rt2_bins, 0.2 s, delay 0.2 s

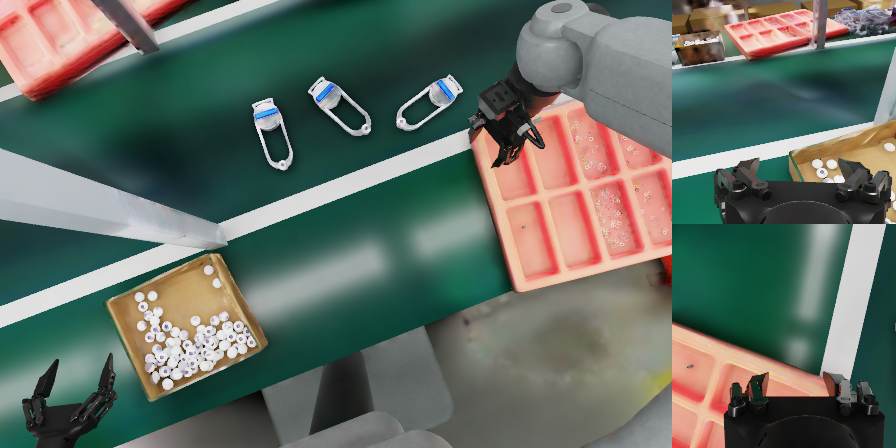R 393 -435 61, -18 6 -98, 96 23 -16, 64. L 291 348 149, 78 -18 -60, -24 -97 -2, 89. Camera 280 -111 871, 10 -2 -99, -35 -94 -2

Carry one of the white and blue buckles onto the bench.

0 161 137 128 136 120 132 50 128 128 128 128 128 128 0
